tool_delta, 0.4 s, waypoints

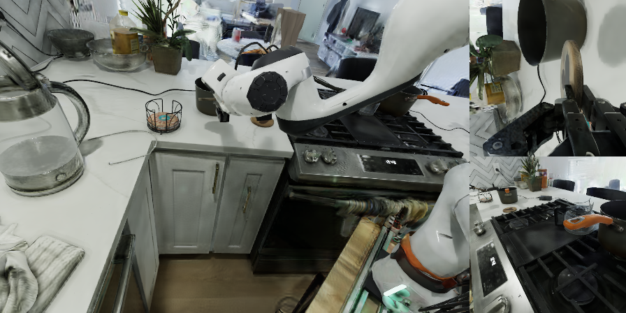R -9 310 656, -26 47 85, 13 88 -45, 9. Camera 472, 9 62 78, 99 -15 0

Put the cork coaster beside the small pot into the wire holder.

R380458561478493494491
